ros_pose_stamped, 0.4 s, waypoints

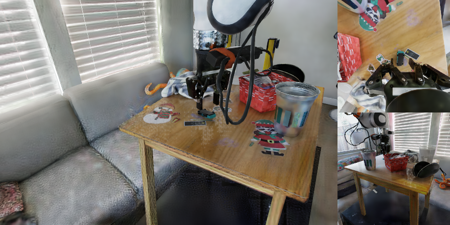R 537 159 45, -1 1 -100, 18 98 1, 58. Camera 145 595 334, 71 -52 -47, -61 -79 -6
pose: {position: {x: 0.5369, y: 0.1591, z: 0.0455}, orientation: {x: -0.089, y: -0.996, z: -0.004, w: 0.004}}
gripper: {position: 0.0583}

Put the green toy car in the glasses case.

pose: {position: {x: 0.5395, y: 0.1601, z: 0.0172}, orientation: {x: -0.090, y: -0.996, z: 0.003, w: 0.003}}
gripper: {position: 0.0578}
